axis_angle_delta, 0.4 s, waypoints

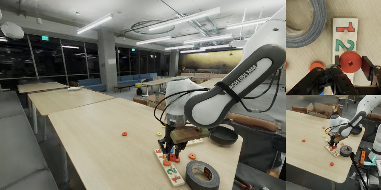R 411 168 94, 0 0 -100, 48 88 0, 36. Camera 201 562 488, 68 -69 -25, -71 -70 -1

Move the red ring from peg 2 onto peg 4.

position: 7.0 -4.0 -0.6; rotation: -0.04 -0.89 -0.46 0.3; gripper: 0.1
